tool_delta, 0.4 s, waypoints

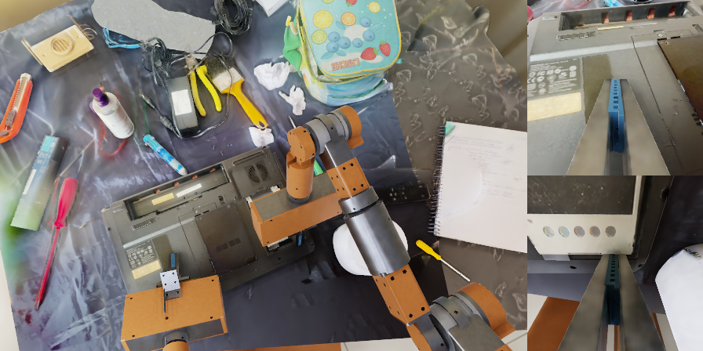R 121 739 92, 13 94 -32, 92 1 39, 0. L -116 745 43, -16 64 75, 98 0 21, 0. Camera 800, 7 96 28, 100 -7 0

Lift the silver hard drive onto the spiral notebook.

R499500498500502500500 L498500501500500499500
